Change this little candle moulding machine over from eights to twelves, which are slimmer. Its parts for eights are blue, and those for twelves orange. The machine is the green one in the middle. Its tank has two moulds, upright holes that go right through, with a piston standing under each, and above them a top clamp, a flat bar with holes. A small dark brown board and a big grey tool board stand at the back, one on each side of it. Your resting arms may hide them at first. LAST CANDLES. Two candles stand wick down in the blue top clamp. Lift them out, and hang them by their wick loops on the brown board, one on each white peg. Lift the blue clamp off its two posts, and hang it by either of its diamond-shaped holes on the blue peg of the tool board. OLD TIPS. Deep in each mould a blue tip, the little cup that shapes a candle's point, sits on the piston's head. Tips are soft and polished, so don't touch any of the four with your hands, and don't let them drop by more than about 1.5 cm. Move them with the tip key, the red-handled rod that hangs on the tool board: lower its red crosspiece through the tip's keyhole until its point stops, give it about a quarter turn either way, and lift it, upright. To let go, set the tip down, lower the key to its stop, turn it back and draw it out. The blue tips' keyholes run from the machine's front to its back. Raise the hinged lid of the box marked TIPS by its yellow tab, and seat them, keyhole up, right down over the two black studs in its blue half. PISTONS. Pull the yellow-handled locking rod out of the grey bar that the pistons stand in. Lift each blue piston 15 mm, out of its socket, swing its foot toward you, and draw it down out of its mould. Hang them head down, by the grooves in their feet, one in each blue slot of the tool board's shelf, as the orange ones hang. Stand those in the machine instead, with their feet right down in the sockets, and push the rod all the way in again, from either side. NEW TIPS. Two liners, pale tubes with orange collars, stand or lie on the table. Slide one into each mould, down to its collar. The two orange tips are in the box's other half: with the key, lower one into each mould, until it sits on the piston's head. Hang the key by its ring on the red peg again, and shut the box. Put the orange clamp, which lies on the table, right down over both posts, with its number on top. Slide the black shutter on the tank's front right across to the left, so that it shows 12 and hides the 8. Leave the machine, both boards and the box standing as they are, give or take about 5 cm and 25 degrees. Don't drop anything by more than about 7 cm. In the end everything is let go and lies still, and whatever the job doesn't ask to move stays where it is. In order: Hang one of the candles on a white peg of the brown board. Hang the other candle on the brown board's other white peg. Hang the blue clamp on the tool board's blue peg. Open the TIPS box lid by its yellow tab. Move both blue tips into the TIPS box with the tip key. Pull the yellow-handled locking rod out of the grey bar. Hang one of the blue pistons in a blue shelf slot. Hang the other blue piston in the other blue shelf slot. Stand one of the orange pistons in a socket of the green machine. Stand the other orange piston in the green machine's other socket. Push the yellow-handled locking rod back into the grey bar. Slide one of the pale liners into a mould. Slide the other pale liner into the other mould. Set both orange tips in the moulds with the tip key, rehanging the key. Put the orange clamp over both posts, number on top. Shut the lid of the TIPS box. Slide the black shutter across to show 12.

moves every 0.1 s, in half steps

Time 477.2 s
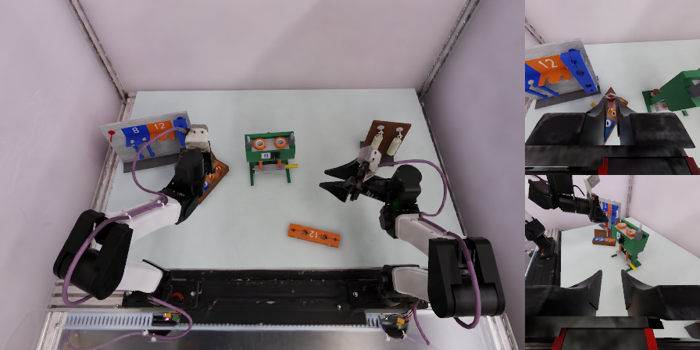C559 R540689364408500540540501592039 L456699394501526597600502498014

L501502506503494495490
L501502506503494495490
L501504506503494495490
L501504506501494496490
L501504504501494496490
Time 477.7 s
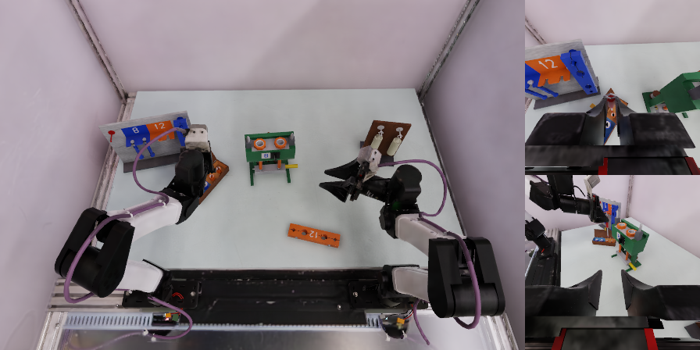C559 R540689364408500540540501592039 L456699395500525597600501499014

hold
hold
hold
hold
hold
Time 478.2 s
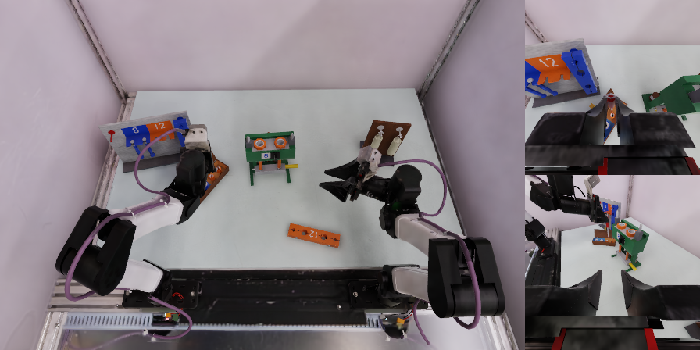C559 R540689364408500540540501592039 L456699395499524597600500501014

hold
L501506496
L503512491498498500490
L503512491
L501514492
L499514490500496500490
L497510492
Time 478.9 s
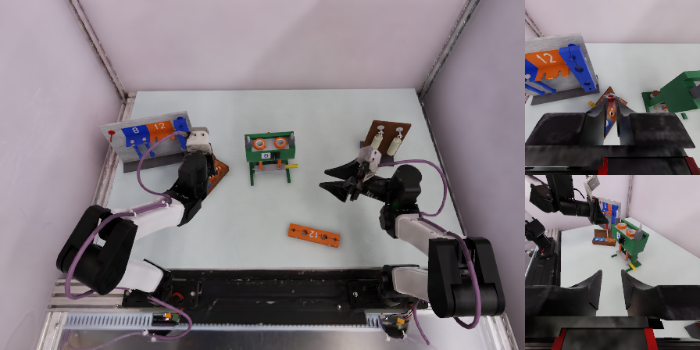C559 R540689364408500540540501592039 L456701394498525597600500502014

L499512490500496498490
L499510492502494498490
L499508494
L499506496
L496502499
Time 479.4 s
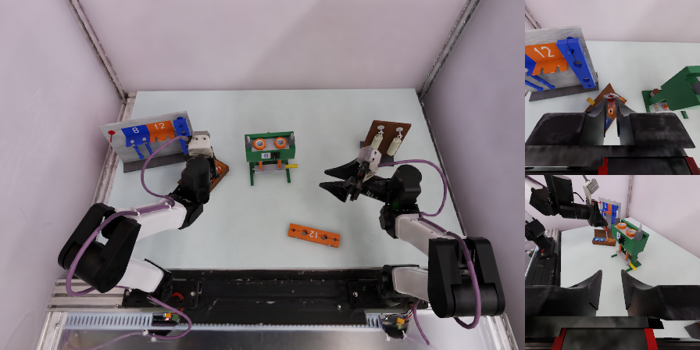C559 R540689364408500540540501592039 L457702392496524597600499504014

L496498499
L496500499
L496502499
hold
hold
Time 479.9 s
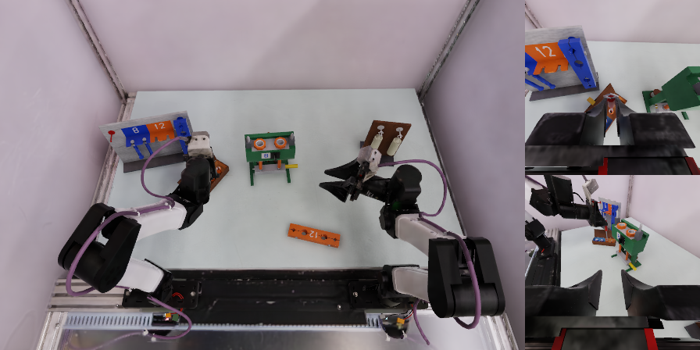C559 R540689364408500540540501592039 L457702392496524597600499505014

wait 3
L496502499
L493506495
L495504497
hold
L502494502
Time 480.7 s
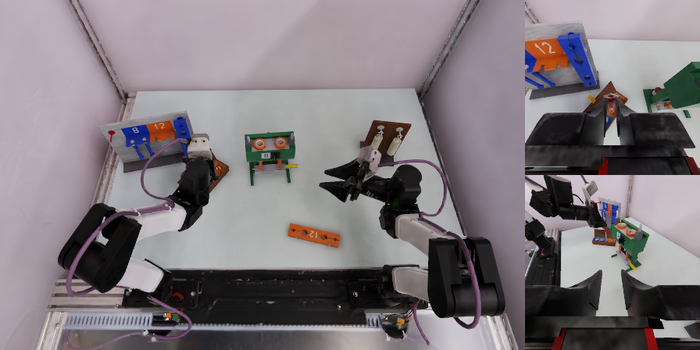C559 R540689364408500540540501592039 L456704392495525597600499505014

L502494502
L502494502
L500496502
L500496502
L502496500
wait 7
L498496502
L499496504
L499498504
L499498504
L499498504
L499498504
L497498505
L499498504
L498498502
hold
hold
hold
hold
hold
hold
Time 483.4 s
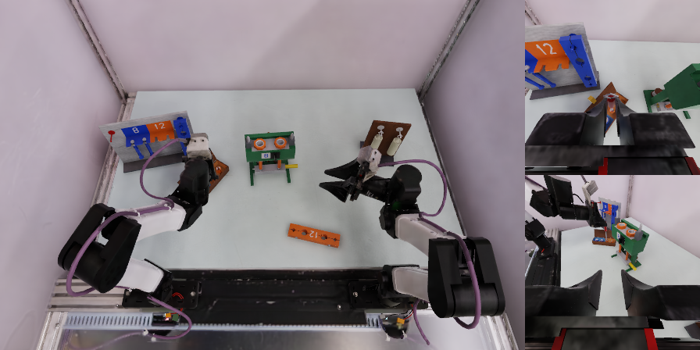C559 R540689364408500540540501592039 L456703392495524597600499505014

L500502502
L500508502
L500512502
L500518502
L500528500
L498534498
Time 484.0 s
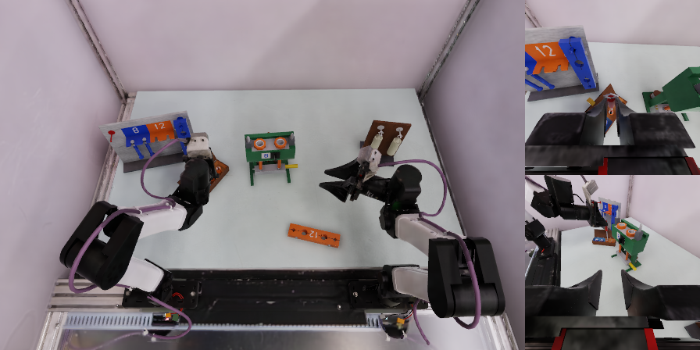C559 R540689364408500540540501592039 L456703393496522597600498505014

L497530496
L495528495
L495526493494500503490
L495528491492500503490
L495530491492500503490
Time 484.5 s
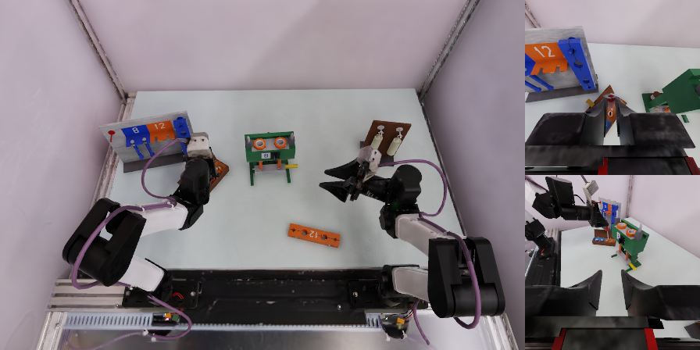C559 R540689364408500540540501592039 L456703394496521598600497505014

L495530491493500505490
L497528490492500503490
L497522492494500503490
L497520492494500503490
L497518492492500503490
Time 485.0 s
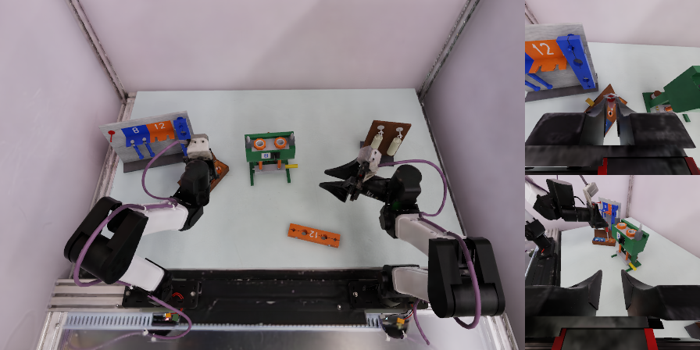C559 R540689364408500540540501592039 L456704393496521598600497505014

L497518492492500503490
L497518492492500503490
L497518492493500505490
L497516492493500505490
L497516492493500505490
L497516492492500503490
L497516492492500503490
L497516492492500503490
L497514494494500503490
L497512494494500503490
L497512494
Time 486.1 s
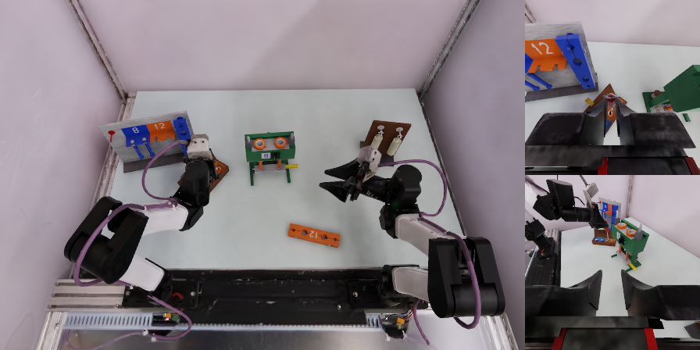C559 R540689364408500540540500592039 L456705393496521598600497505014

L497512494
L497510496
L497510496
L497510496
L497510496
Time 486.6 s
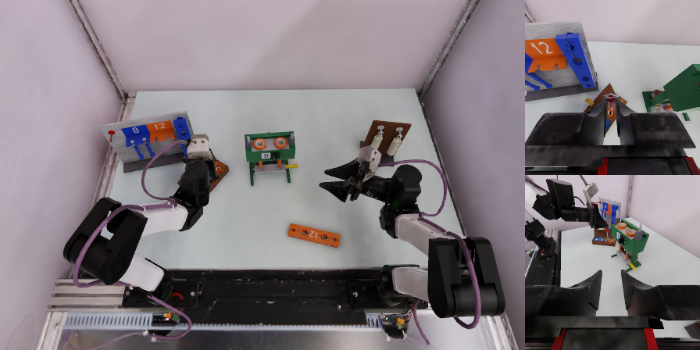C559 R540689364408500540540500592039 L456705393496522598600497504014

L497510496
L498510498
L498510498
L498510498
L498510498
L498510498
L498508498
L500506498
L500506500
L500504500
L502502500498500500490
L502502502
L502500502
L503498504
L503498504
L503496504
L503494504
L503492504
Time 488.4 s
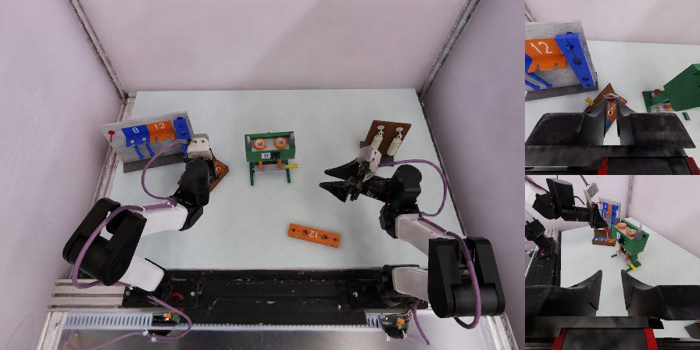C559 R540689364408500540540500592039 L456705393496523597600497504014

L503490506
L503488506
L505486505
L505484505
L505482505502502502490
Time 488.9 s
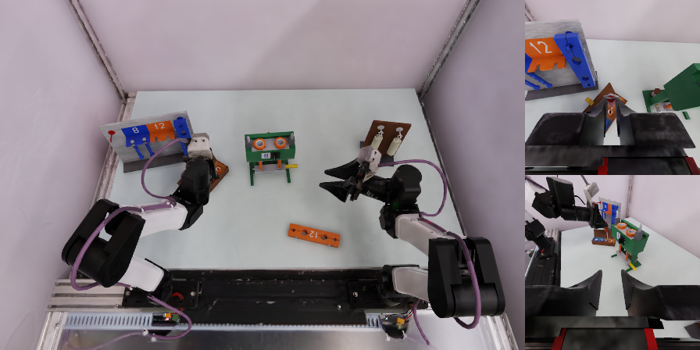C559 R540689364408500540540500592039 L456705393496524597600498504014

L505480505501502504490
L505478503
L502476502501502504490
L502476502
L500476502
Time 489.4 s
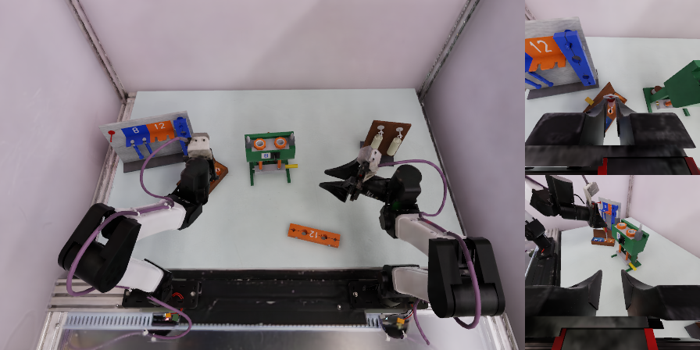C559 R540689364408500540540500592039 L456705392497527596600499504014

L503478504507502503490
L500478502506502501490
L501478504506500501490
L500480502508500501490
L501482504508500501490
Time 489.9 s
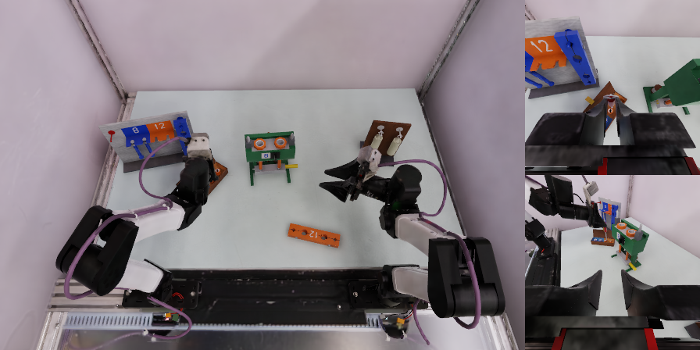C559 R540689364408500540540500592039 L456704391497528596600499503014

L501484506508500501490
L501484506508500501490
L501486506508500501490
L501486506508500501490
L501488506508500501490
L501488506508500501490
L501488506508500501490
L501488506508500501490
L501486506508500501490
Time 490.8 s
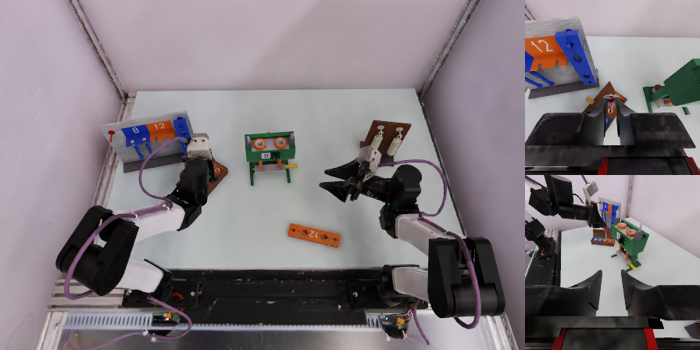C559 R540689364408500540540500592039 L456704391497528596600499503014

L501488506506500501490
L503488506506500501490
L503490506
L501490504
L499490504
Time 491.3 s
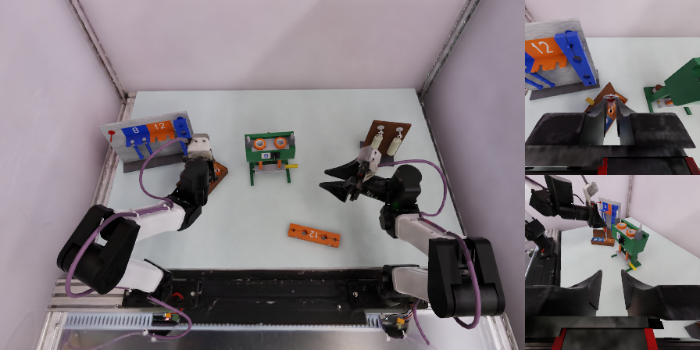C559 R540689364408500540540500592039 L456704391497527596600501503014

L499490504
L498490502
L498490502
L499490504
L501490504
L500490502
L500490502
L501492504
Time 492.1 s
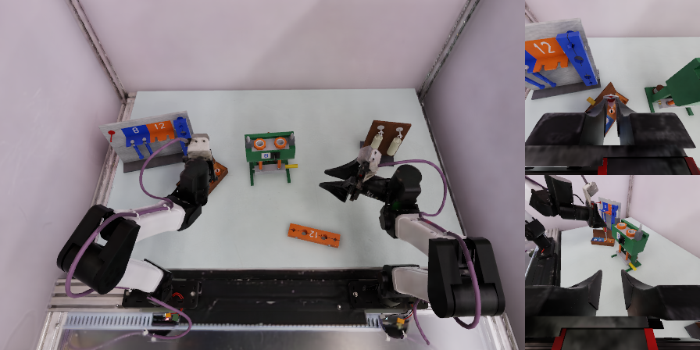C559 R540689364408500540540500592039 L455704391496527596600502504014

L503492504
L505490503
L507490503
L507490503
L505490505
L505490505
L505488507
L505486507502502498490
L505484507
L503480508
L503478508500500500490
L501476508
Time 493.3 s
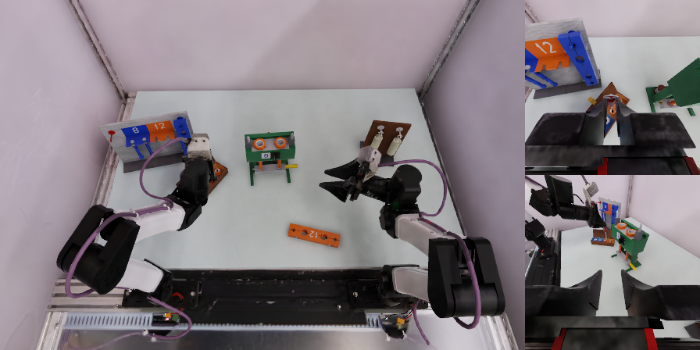C559 R540689364408500540540500592039 L455704391495527596600503504014

L503472510498502498490
L503466510495504497490
L506462511495506495490
L506458513495508493490
L510456515500508490490
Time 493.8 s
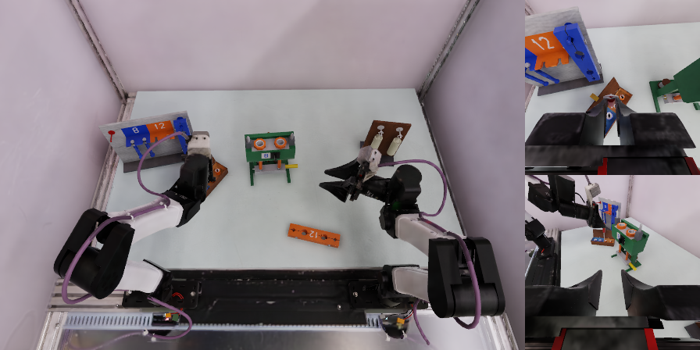C559 R540689364408500540540500592039 L454707390495537593600506503014

L513444520510506488490
L516436524516504485490
L516434526520502485490
L514430528520500485490
L514430528522500487490
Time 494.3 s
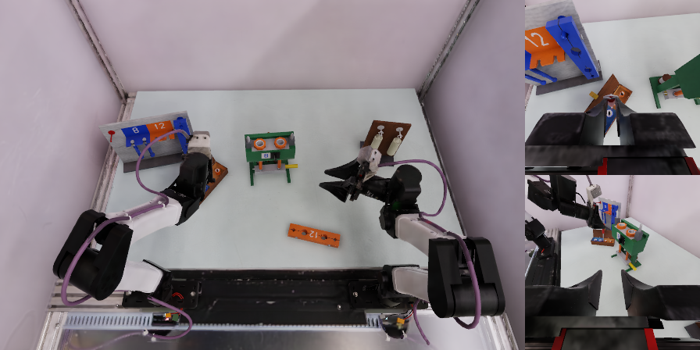C559 R540689364408500540540500592039 L454707389497540592600507500014

L512434527520500487490
L509452519515500490490
L506474511509500493490
L503490506505500495490
hold
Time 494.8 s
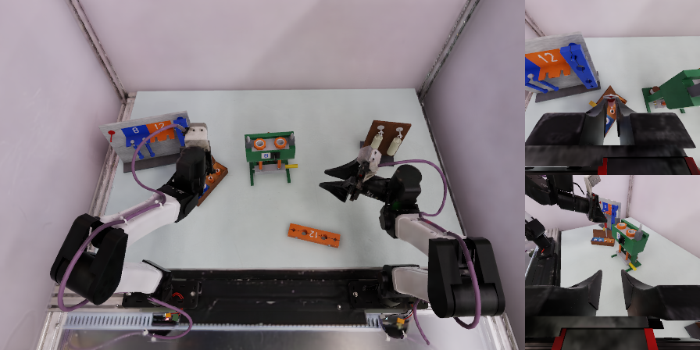C559 R540689364408500540540500592039 L456699393499532595600500501014

hold
L500506498
L500508498
L497510496
L497510496
L497510496
L497510496
L497510496
L499512492
L498512488496498503490
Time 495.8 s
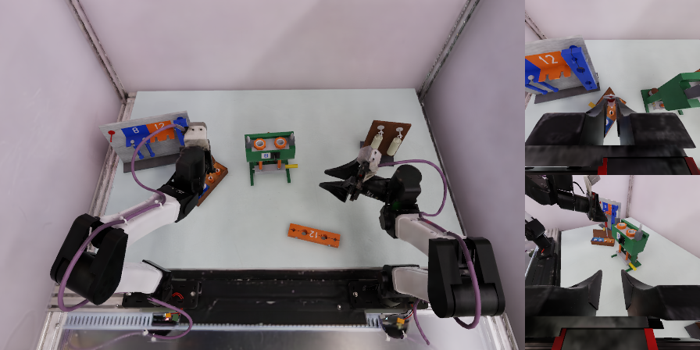C559 R540689364408500540540500592039 L456698393499530595600500501014

L498514486
L500514484498496500490
L497514482
L497514482
L500506486
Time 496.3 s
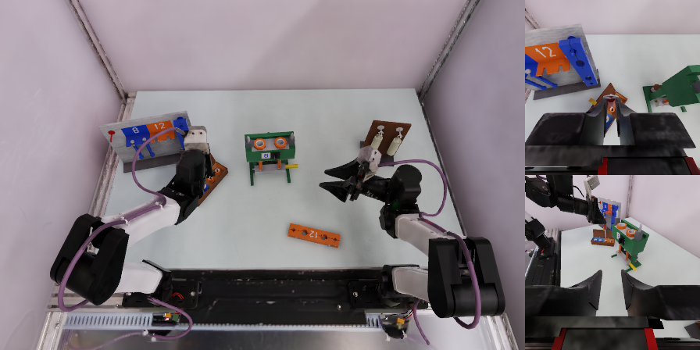C559 R540689364408500540540500592039 L455701391499533594600500501014

L500502490
L501500492
L499502494
L499502494
L499504494
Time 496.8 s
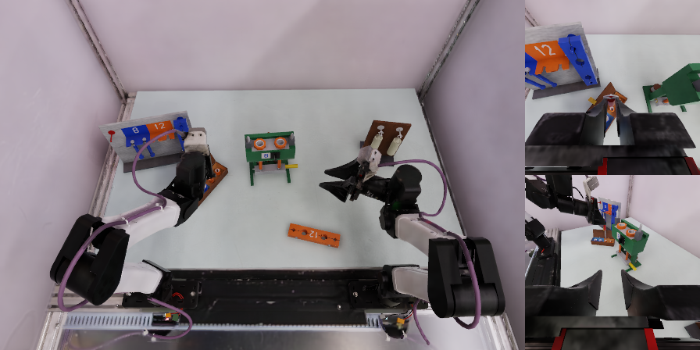C559 R540689364408500540540500592039 L455702391499532595600499502014

L499506494
L499508494
L501508494
L501508494
L499508494
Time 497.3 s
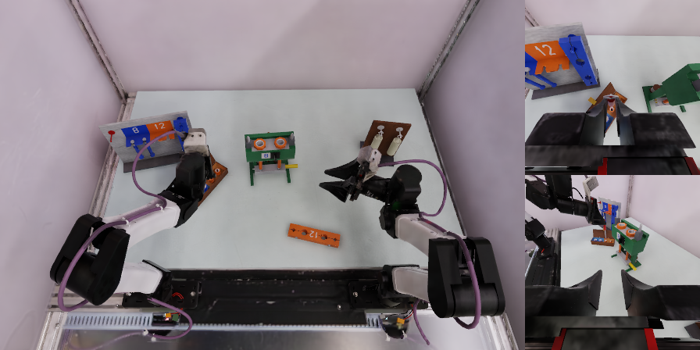C559 R540689364408500540540500592039 L455702391499531595600499502014

L499508494
L499508494
L501508496
L500506498
L500504498
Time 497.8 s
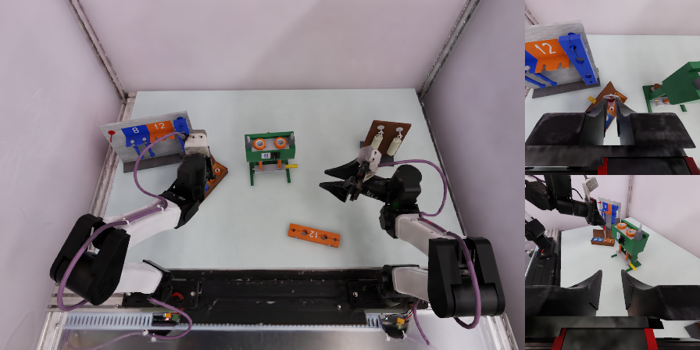C559 R540689364408500540540500592039 L455702390498531595600499502014

L498504500
L500504500
hold
hold
hold
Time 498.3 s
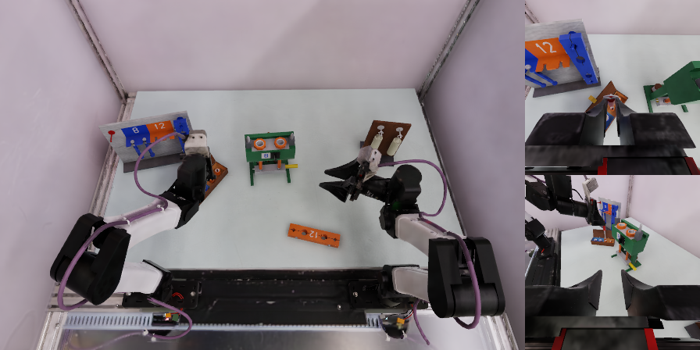C559 R540689364408500540540500592039 L455702390497531595600500503014

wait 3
L502500500
L502502500
hold
L500504500
L500504500
L500504500
L500506498
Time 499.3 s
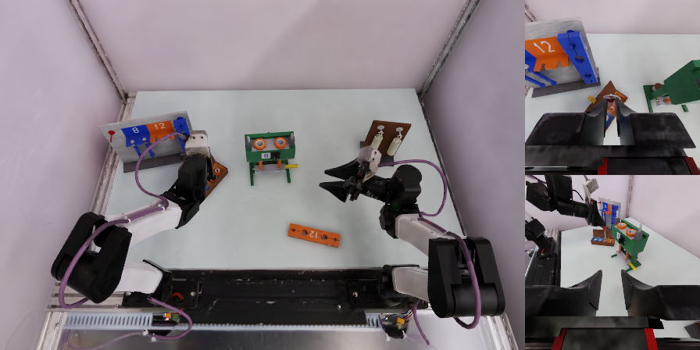C559 R540689364408500540540500592039 L455703390497531595600500503014

L500506498
L500506498
L500506500
L500506500
L500506500
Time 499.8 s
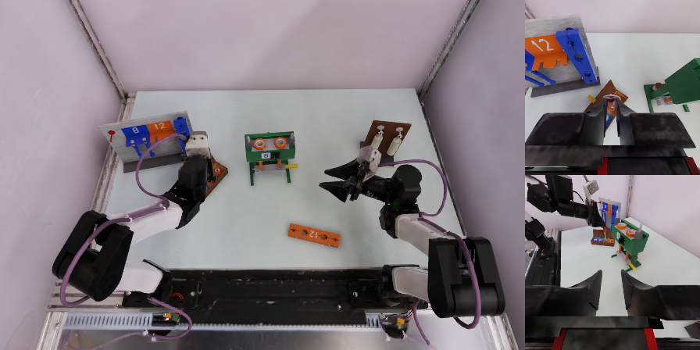C559 R540689364408500540540500592039 L455704390497532595600500503014

L500506500
L500506498
L500506498
L500506498
L500504500
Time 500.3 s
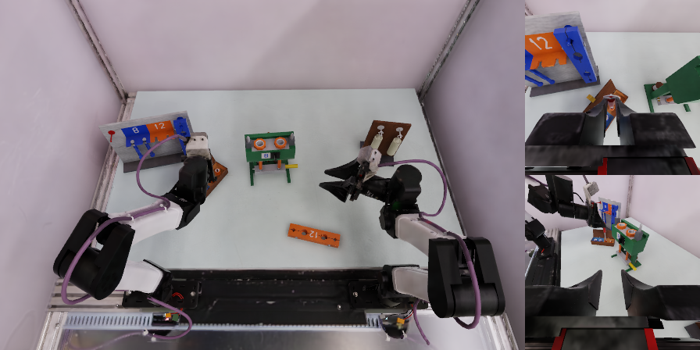C559 R540689364408500540540500592039 L455705390498532595600500503014

L500504500
L500506500
L500506500
L500506500
L500506500
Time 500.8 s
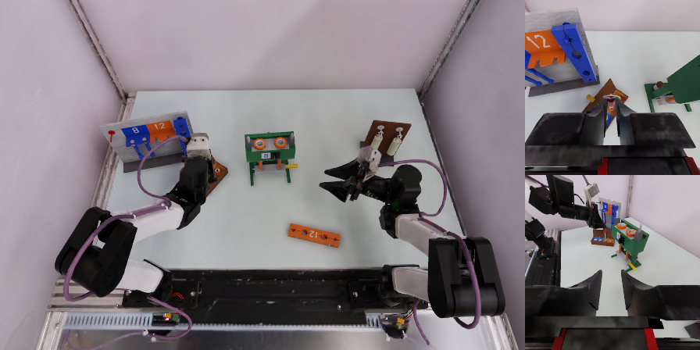C559 R540689364408500540540500592039 L455706390497532595600500503014

L500504500
L500504500
L498502500
hold
hold
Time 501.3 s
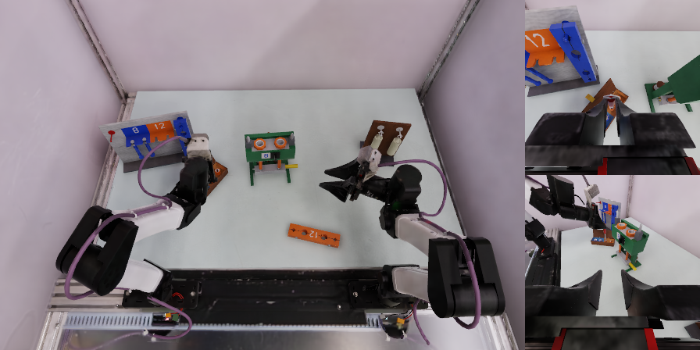C559 R540689364408500540540500592039 L455707390498532595600500503014

hold
L498502498
hold
L498504498
L500504500
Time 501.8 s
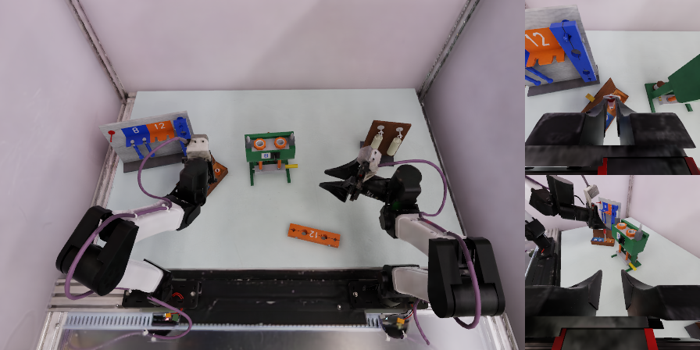C559 R540689364408500540540500592039 L455707390498531595600500503014

L500504500
L498506500
L498506498
L498506498
L498504498
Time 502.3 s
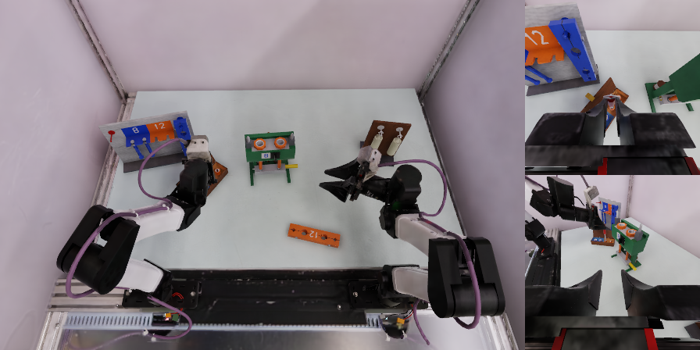C559 R540689364408500540540500592039 L455708390498531595600500503014

hold
L500502500498502500490
L500502500498506500490
L500502500498508500490
L504502499498510502490
L502502500500512502490
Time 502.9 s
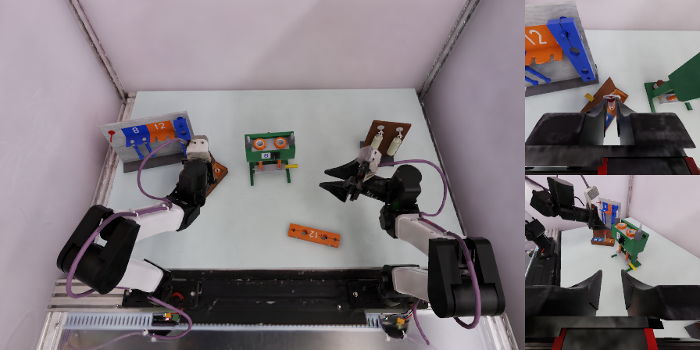C559 R540689364408500540540500592039 L455708390499531595600499501014

L502500500500514502490
L502500500498514502490
L504502497499516504490
L504502497499516504490
L503502495499516504490
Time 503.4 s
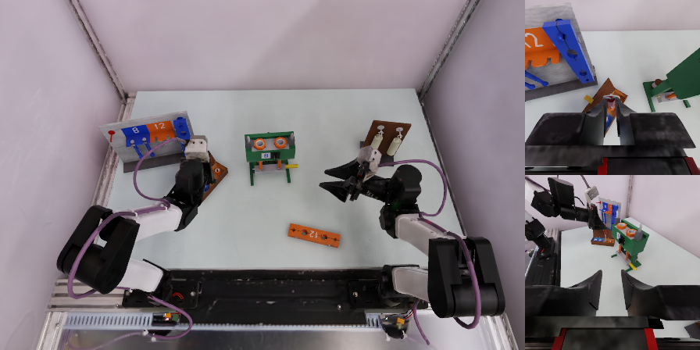C559 R540689364408500540540500592039 L456708391504530595600498496014

L503502495499516504490
L503502495499516504490
L503502495499516504490
L503502495499516504490
L503502495499516504490
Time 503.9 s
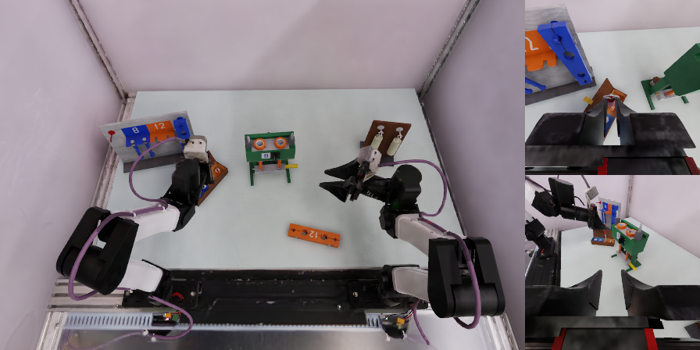C559 R540689364408500540540500592039 L456708391509530595600498491014

L503502493499516504490
L503502493499516504490
L503502493499516504490
L503502493499518504490
L503502493499518504490
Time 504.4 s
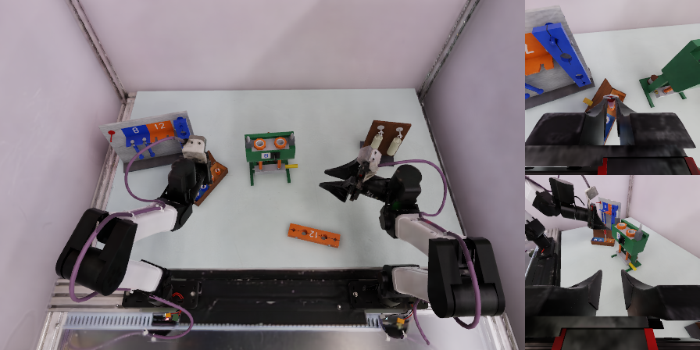C559 R540689364408500540540500592039 L456708391514530594599498485014

L503502493499518504490
L503502493499516504490
L503502493499516504490
L503502493499516504490
L503502493499516504490
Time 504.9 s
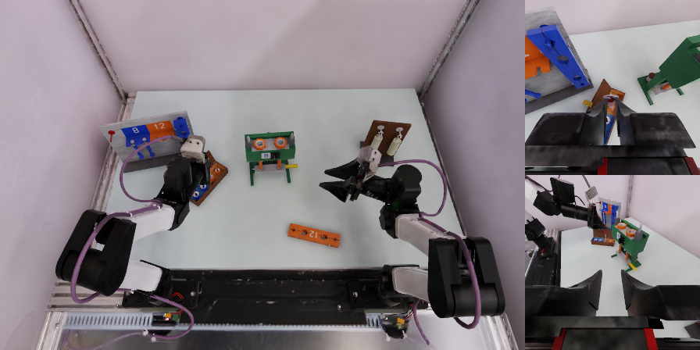C559 R540689364408500540540500592039 L456708391521530593598498479014

L503502493499516504490
L503502493499516506490
L503502493499518506490
L505502493499518506490
L503502493499518504490
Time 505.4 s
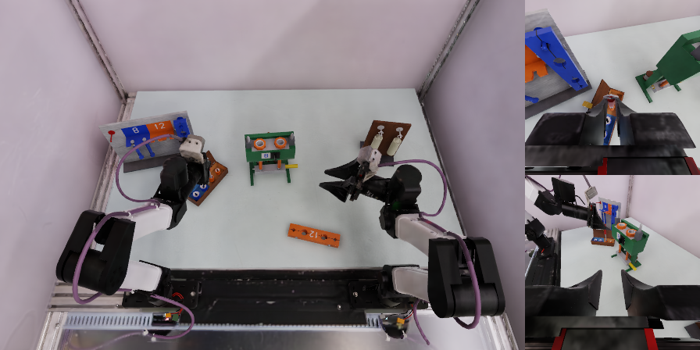C559 R540689364408500540540500592039 L456708391526530592596498473014

L503502493499516504490
L503502493499516504490
L505502493499516506490
L505502493499516506490
L505502493499516504490
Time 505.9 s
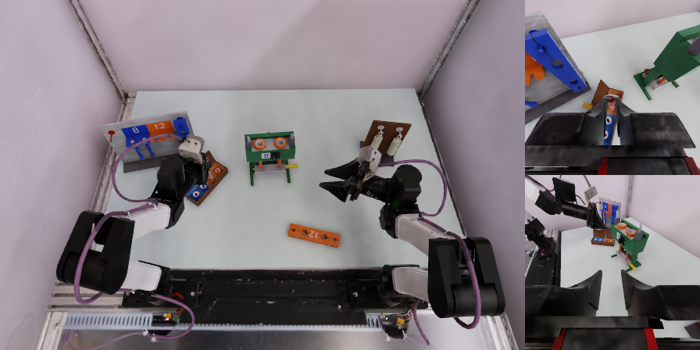C559 R540689364408500540540500592039 L456708391532530590595498467014

L503502493499516504490
L503502493499518504490
L505502495499518504490
L505502495499516504490
L507502495499516504490
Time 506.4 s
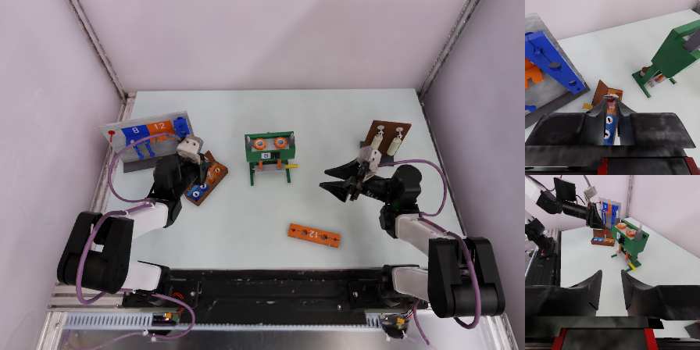C559 R540689364408500540540500592039 L456708390536530588593498463014

L505502495499514504490
L506502497499514504490
L506502497499512504490
L506502497499512504490
L504502497499512504490
